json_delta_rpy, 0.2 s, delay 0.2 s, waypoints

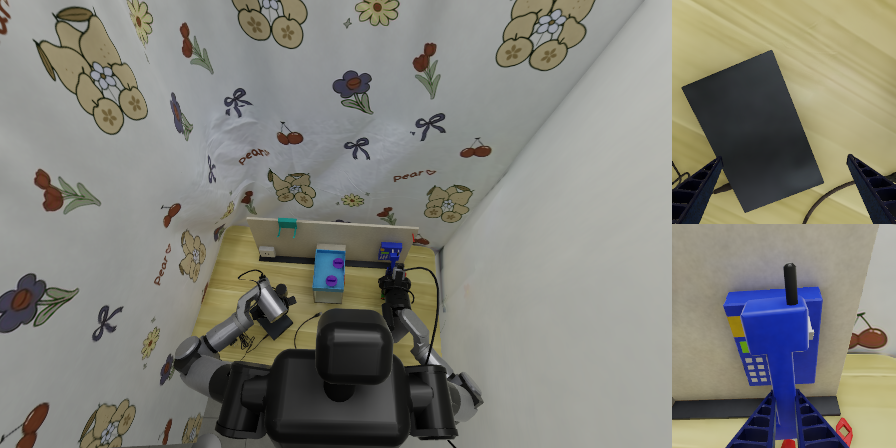R 497 -224 152, 95 -1 -30, -2 -100 -3, 16. L 330 238 84, 24 8 -97, 41 -91 3, 103. Camera -82 22 1413, 52 -1 -85, 2 -100 2

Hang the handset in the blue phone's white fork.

{"right": {"position": {"x": 10.8, "y": -7.8, "z": -0.4}, "rotation": {"roll": -1.0, "pitch": -1.0, "yaw": -1.0}, "grip": 0.00}, "left": {"position": {"x": -1.0, "y": 9.4, "z": -1.9}, "rotation": {"roll": 1.7, "pitch": 3.0, "yaw": 8.4}}}
